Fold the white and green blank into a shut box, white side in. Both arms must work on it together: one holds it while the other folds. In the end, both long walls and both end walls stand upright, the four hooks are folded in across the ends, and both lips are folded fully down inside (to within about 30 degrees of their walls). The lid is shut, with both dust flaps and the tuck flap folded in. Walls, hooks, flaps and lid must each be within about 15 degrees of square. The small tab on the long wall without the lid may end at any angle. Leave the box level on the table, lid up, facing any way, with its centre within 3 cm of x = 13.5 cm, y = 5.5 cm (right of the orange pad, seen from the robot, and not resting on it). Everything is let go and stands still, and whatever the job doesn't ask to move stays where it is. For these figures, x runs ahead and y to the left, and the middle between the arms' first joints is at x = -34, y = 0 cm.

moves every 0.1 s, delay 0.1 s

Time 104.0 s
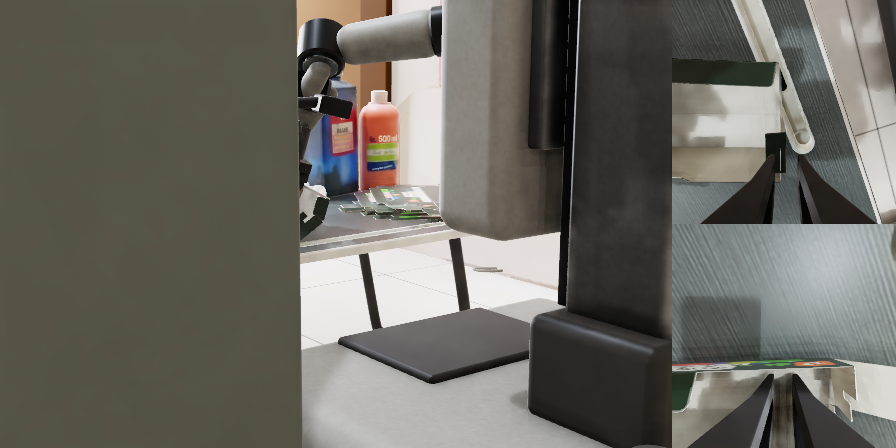C511 R475564574473596497477497597011e561486540 L485551542522597507528500404014e454455466

R502503499 L501499502
R502503499 L501499502
R502503499 L502499502
R502502499
R502503499
R502503499
R502502499
R502502499
R502503499
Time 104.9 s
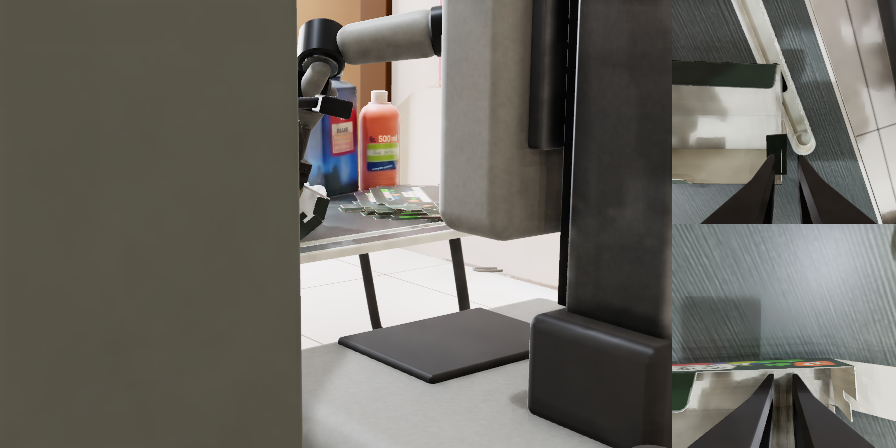C511 R475564574473596497477497597011e561486540 L485551542522597507527500404014e455455466

R502502499 L500504500
R502502499 L500509501
R502503499 L501512500
R502502499 L500511500
R502502499 L500510501
R502503499 L500511501
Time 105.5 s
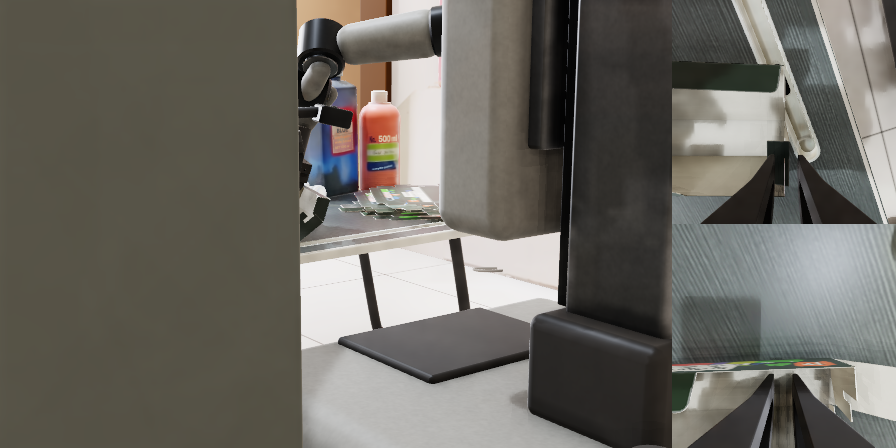C511 R475564574473596497477497597011e561486540 L485555543522597507527500404014e455458467

R502502499 L500510501
R502503499 L500508501
R502502499 L500504501
R502502499
R502503499 L500500501500500501486
